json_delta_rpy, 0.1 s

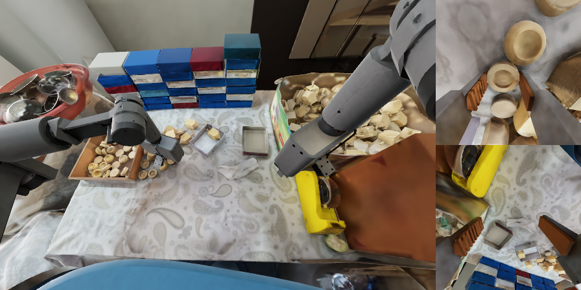R 383 -135 200, -1 0 -100, -64 77 1, 68. L 442 251 14, -1 0 -100, 22 98 0, 34. Base. Head 7 60. Camera 227 9 541, 49 11 -87, 13 -99 -5

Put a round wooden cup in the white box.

{"left": {"position": {"x": 1.0, "y": -0.3, "z": 3.3}, "grip": 0.42}}
